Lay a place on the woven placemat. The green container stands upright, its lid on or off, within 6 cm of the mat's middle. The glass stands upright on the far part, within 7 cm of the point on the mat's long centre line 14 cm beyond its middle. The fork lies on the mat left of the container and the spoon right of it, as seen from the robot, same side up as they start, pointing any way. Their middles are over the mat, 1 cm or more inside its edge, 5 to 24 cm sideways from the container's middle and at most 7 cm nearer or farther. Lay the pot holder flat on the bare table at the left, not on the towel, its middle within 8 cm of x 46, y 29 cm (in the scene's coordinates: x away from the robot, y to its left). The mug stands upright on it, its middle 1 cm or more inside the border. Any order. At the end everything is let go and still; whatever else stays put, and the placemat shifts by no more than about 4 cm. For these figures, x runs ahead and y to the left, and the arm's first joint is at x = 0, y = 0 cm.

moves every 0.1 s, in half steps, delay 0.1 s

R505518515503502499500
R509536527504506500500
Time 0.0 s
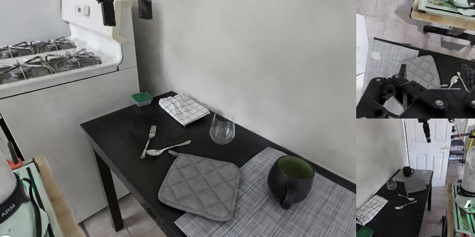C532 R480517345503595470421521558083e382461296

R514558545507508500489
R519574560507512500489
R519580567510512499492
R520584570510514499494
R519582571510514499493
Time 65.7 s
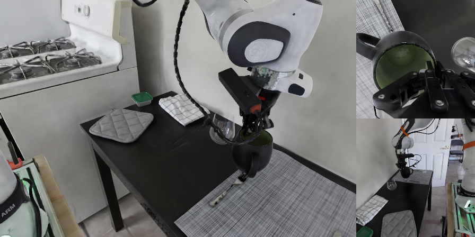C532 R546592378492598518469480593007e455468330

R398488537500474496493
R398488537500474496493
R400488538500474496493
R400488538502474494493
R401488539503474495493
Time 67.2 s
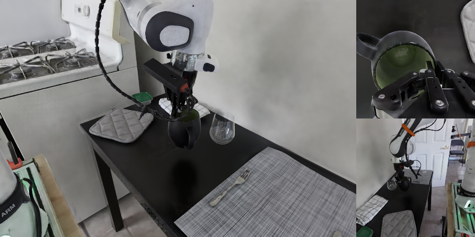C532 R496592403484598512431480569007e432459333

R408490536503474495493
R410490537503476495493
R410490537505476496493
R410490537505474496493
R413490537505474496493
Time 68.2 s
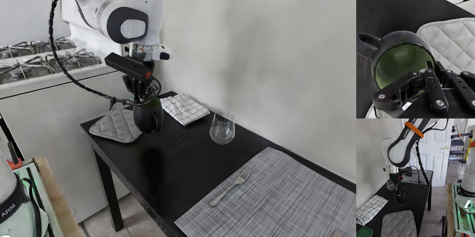C532 R462591420481598507413480545007e422457335

R414492538505476496493
R415492541504476498493
R415494541504476498493
R416494542504476498493
R416498546504476498493
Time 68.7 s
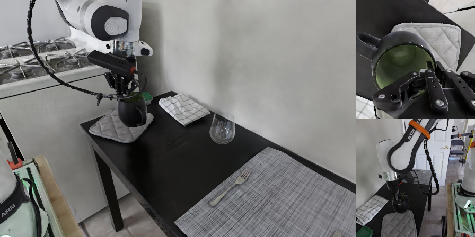C532 R446591427480598505407480531007e419457337

R417502549504476498493
R417504552504476498493
R423514553502476497493
R434522551501480498493
R449524543501484498493
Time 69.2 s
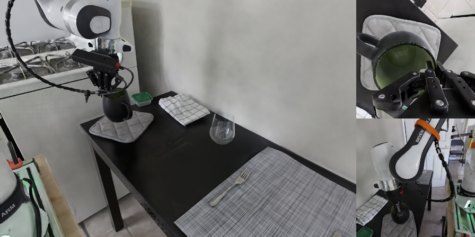C532 R431592433481598503404480518007e418457339

R468532534503488499493
R486536526503492499493
R494536520501494498493
R498532518
R498526518
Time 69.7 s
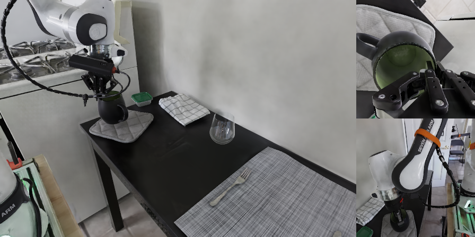C532 R426597436480598501403480512007e422459344

R499522516
R500516514
R500516514
R500516514
R500518514
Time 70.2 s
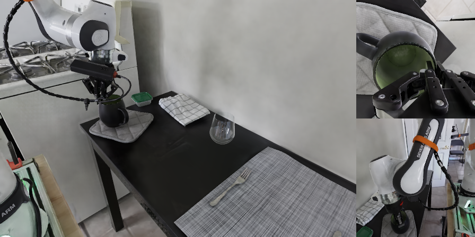C532 R425601437480598501403480511007e425461347

R501514513
R501508513
R501504513
R501502513
R500502512502498497525
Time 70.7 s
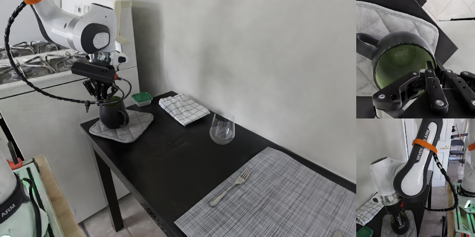C532 R425603437480598501403480512007e426461348

R500502512502498497525
R498500511501500498524
R498504503500500500515
R498506499499500502506
R500508496
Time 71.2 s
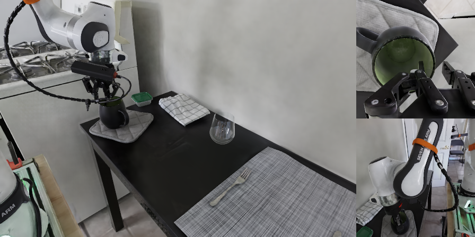C532 R425602439481598502402481511032e426462348

R500506496
R499504497
hold
hold
hold
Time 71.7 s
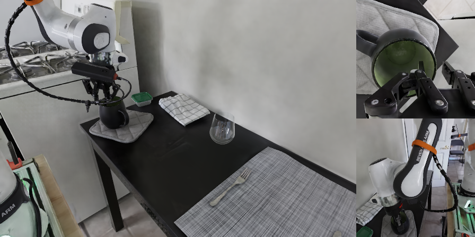C532 R425603438481598502403481511032e426462348

hold
R504476500
R510452499
R519428503504506505500
R527410503504512509500
R540416511508520517500
R551432521510526521500
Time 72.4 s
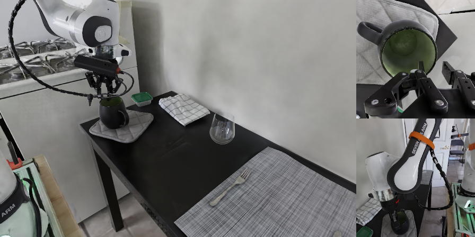C532 R430594442479597507404478516032e425461346

R557454529512530526500
R560472536512530529500
R562482544513532532500
R560490550515532533500
R559496557515532536500
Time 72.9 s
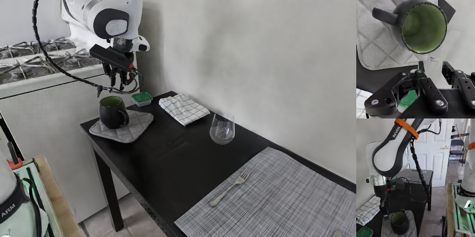C532 R444588449470593521413464533032e429461344

R558500561516532534500
R559506564518532535500
R561512565519532533500
R561524565519532533500
R561534565520534532500
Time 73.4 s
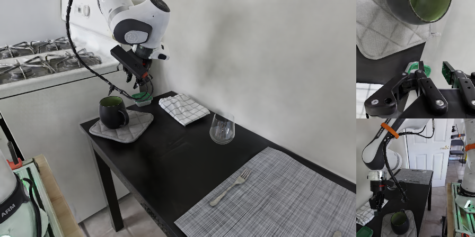C532 R456590458460584537429446545032e441467348

R553550562521534530500
R546560558521534530500
R534566550522534528500
R522562543519530526500
R515552536517526522500
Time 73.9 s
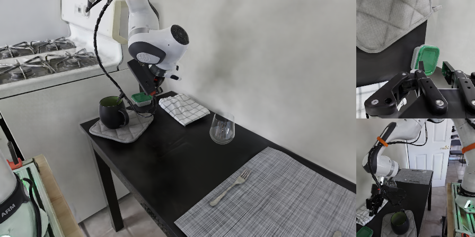C532 R465602465457572554450431552032e454476352

R509540530514522519500
R506528528515520514500
R504520524514516511500
R501514520511514509500
R501510517509512508500
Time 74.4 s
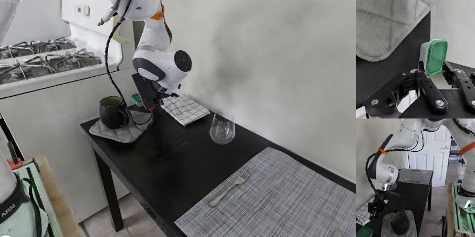C532 R467610467457565562461424553032e463485353

R502504515507510507500
R500504514507510507500
R501504513508510505500
R501504513508510505500
R500500512507508504500
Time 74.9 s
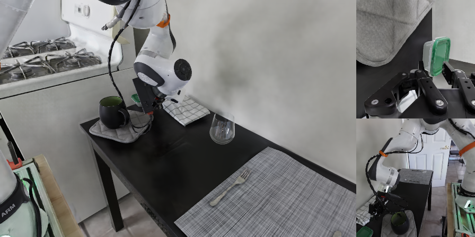C532 R467613468457563565466422553032e465488353

R500496512507506504500
R500492512505506503500
R500490512506506502500
R500488512504504500500
R498488511
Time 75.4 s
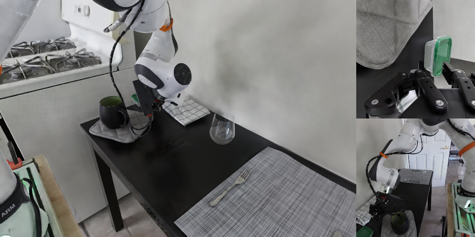C532 R467614468458561567468421552032e467489352

R500492507
R500494504
hold
hold
hold
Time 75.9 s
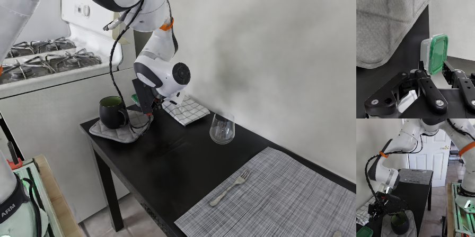C532 R467612469458560568469420551032e467490353

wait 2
R494512513
R488522526
R485530535500502500500
R481534540
R482532539
R487526532
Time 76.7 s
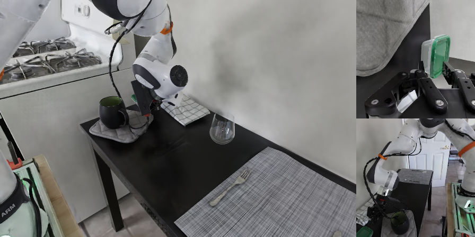C532 R464616473459560568469420552032e468493355

R492520528
R497516524
R495514523
R496512521
R494512520
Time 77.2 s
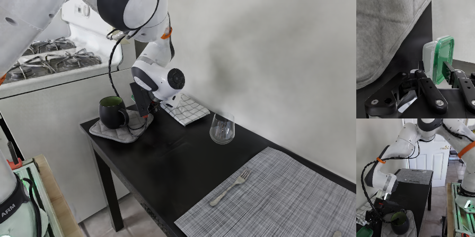C532 R463619476459560569470420552032e469497357

R494514520
R495510516
R497508512
R499506509
R500504507
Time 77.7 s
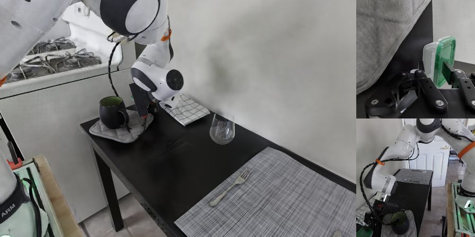C532 R462620478459560569470420552032e469498359

R500504507
R500504507
R500504504
hold
hold
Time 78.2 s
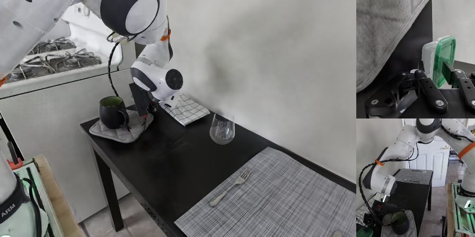C532 R462620479459560569469420551032e469499360

R504500498
hold
hold
hold
hold
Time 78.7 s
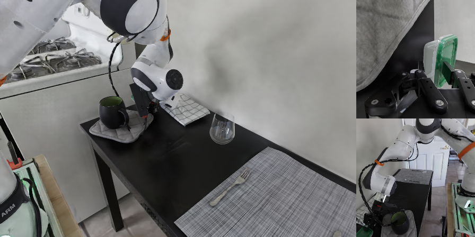C532 R462621479459560569469420552032e469499360

R497498498
R497498498
R497498498499500502468
R497498498499500502468
R497498498499500502471
R498506492499500502479
R498508492499500502483
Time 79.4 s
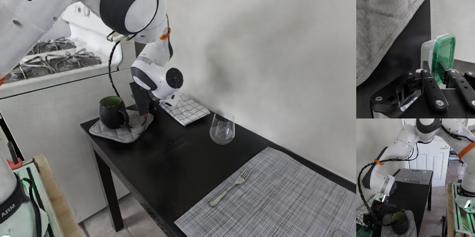C532 R462620480459560569469420551017e468498360

R498508492499500502483
R498508492499500502483
R498508492
R498508492
R498508492
R498508492
R498498492
R498490492
R498466492
R498444492
R497428493
R498412496
R497414501
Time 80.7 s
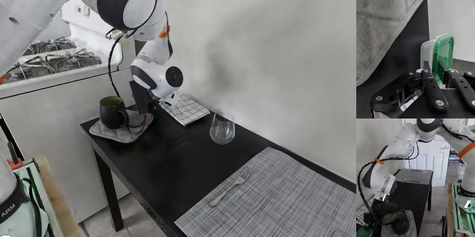C532 R462617479460560569471420553016e468496359

R496422500
R493440500
R493454500
R493462500
R493466503
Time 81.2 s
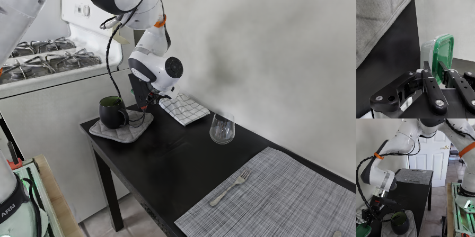C532 R463611478460561568470421553016e465490358

R495464504
R497464505
R497466505
R498474503
R496486500
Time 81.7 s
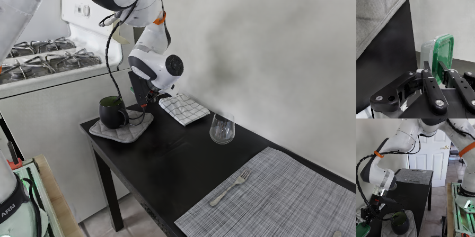C532 R462607479459560569470420552016e464489357

R497498498
R498504499
R500506500
R502506501
R502504504
